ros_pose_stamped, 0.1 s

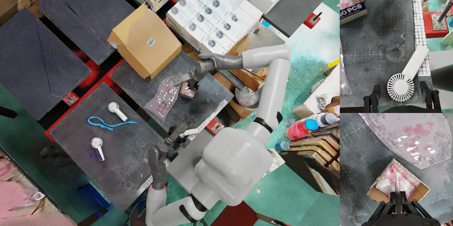R 388 -231 80, 10 22 -97, 90 -43 0, 9. L 252 6 72, 0 -62 -78, -100 0 0, 72. Camera 177 160 1357, 15 -15 -98, -74 -68 0
right_pose: {position: {x: 0.3879, y: -0.2310, z: 0.0796}, orientation: {x: -0.841, y: -0.528, z: -0.101, w: 0.065}}
right_gripper: {position: 0.0092}
left_pose: {position: {x: 0.2523, y: 0.0065, z: 0.0722}, orientation: {x: 0.669, y: -0.667, z: 0.232, w: 0.232}}
left_gripper: {position: 0.0724}

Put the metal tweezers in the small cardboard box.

right_pose: {position: {x: 0.3911, y: -0.2314, z: 0.0680}, orientation: {x: -0.845, y: -0.521, z: -0.102, w: 0.064}}
right_gripper: {position: 0.0050}
left_pose: {position: {x: 0.2523, y: 0.0063, z: 0.0723}, orientation: {x: 0.669, y: -0.667, z: 0.232, w: 0.232}}
